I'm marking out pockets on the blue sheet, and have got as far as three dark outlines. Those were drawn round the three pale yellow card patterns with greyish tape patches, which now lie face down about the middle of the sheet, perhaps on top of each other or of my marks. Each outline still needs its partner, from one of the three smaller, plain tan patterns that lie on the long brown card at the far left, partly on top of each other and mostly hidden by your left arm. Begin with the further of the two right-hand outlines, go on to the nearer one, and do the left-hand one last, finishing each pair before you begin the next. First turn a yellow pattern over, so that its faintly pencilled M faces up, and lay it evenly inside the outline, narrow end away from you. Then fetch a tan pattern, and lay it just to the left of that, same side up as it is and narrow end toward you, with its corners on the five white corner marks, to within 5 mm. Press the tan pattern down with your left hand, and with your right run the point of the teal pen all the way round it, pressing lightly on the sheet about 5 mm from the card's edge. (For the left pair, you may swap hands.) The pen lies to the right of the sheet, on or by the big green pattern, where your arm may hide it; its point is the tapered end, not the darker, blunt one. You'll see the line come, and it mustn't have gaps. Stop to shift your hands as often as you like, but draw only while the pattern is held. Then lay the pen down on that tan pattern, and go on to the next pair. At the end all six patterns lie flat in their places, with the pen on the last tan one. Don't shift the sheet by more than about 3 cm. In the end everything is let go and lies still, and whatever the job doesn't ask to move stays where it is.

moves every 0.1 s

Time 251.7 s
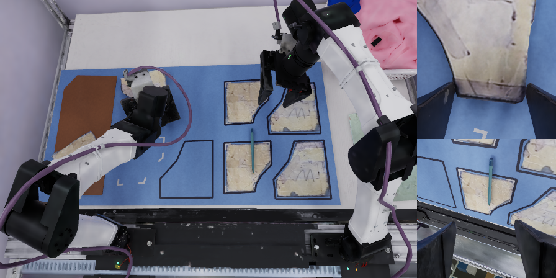C571 R531674332463593499593537505065 L446704338481564575595494529080

R498466521511493525500 L530464497509516496500
R498463522512493525500 L540469493508521496500
R495469518511494521500 L538482493505521497500
R495468518511495521500 L542487492506523497500
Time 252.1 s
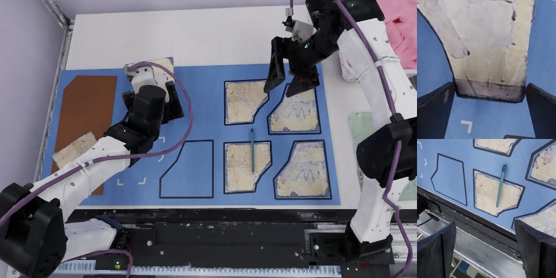C571 R533669336448585502585552509065 L453693338494557582598488516080

R495468518511495521500 L544488492507525496500
R495471516510495518500 L539492492506522497500
R495470519511495520500 L543489490508524496500
R494472520511495521500 L545487490509525495500
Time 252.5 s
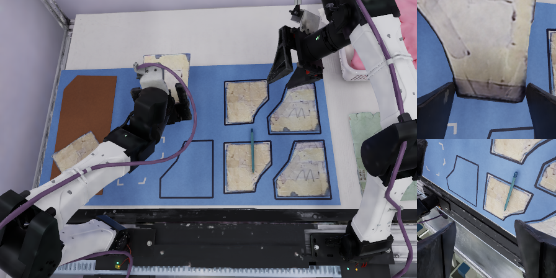C571 R533662339436577506577562514065 L462689338509552585599484499080

R494478517509495518500 L539492491507522496500
R493479520509495519500 L543488490509524495500
R491479522509495521500 L547486490510526495500
R490484520508495518500 L540490490508522496500
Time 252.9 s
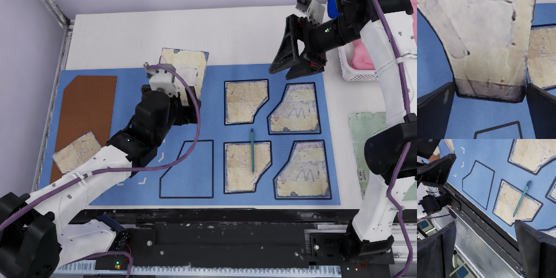C571 R533656342426567510567571520065 L471685338526545585596480482080

R485491523507496519500 L545487489510525495500
R480494524507496519500 L547485488511526495500
R481496522506496517500 L541488489509523495500
R479503518504497514500 L543489488509523496500
